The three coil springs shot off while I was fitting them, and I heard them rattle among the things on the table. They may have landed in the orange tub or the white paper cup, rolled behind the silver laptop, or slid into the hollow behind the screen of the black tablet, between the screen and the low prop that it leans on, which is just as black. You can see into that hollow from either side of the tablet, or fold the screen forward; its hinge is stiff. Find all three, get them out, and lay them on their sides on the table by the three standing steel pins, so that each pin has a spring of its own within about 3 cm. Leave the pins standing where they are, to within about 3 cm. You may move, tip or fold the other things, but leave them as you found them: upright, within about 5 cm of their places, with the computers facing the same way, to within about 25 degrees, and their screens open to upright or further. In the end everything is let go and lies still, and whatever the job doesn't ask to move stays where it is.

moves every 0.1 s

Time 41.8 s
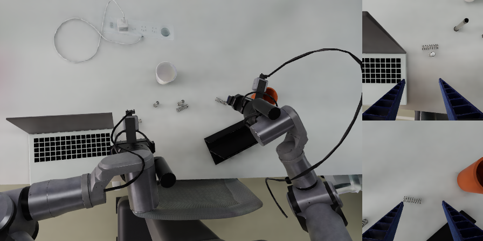C575 R607709299509587549597504476074e635650214 L506701258495593537599500512064e447629217

R488509497492508501500
R484507498492507501500
R492504499495504500500
R493504499497503500487
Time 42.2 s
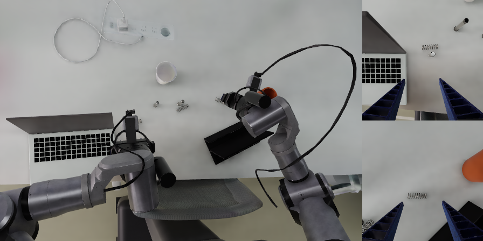C575 R603711298512591541595502468074e629650219 L506701258495593537599500512064e447629217

R494505498496504500487
R493504498496504500493
R494503499497503500500
R495503499497503500500
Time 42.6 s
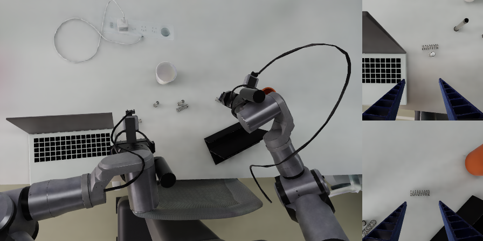C575 R600712298513593535593501463062e625650222 L506701258495593537599500512064e447629217

R495503499497503500500
R495503499497503501500
R496503499497502501500
R498502500
